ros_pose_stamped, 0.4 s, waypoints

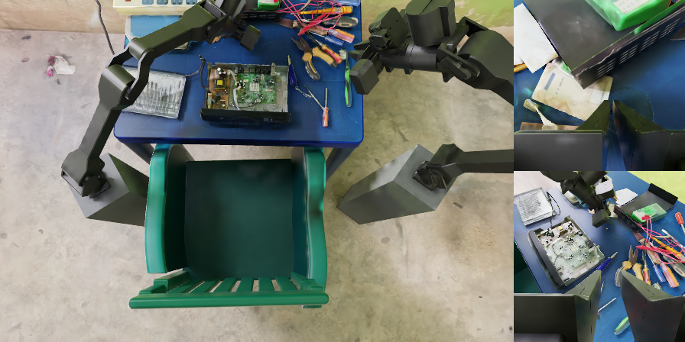R 228 -209 279, 50 57 -66, 75 -66 1, 17. L 494 63 26, 59 -28 -76, -56 -82 -13, 3. Camera -176 10 897, 22 0 -98, -2 -100 -1
right_pose: {position: {x: 0.2275, y: -0.2093, z: 0.2789}, orientation: {x: -0.827, y: -0.378, z: -0.379, w: 0.169}}
right_gripper: {position: 0.0167}
left_pose: {position: {x: 0.4942, y: 0.0632, z: 0.0261}, orientation: {x: 0.890, y: -0.296, z: 0.344, w: 0.043}}
left_gripper: {position: 0.0026}

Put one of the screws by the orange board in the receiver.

right_pose: {position: {x: 0.2276, y: -0.2094, z: 0.2789}, orientation: {x: -0.827, y: -0.378, z: -0.379, w: 0.169}}
right_gripper: {position: 0.0169}
left_pose: {position: {x: 0.3985, y: 0.0039, z: 0.0985}, orientation: {x: 0.883, y: -0.329, z: 0.323, w: 0.088}}
left_gripper: {position: 0.0007}
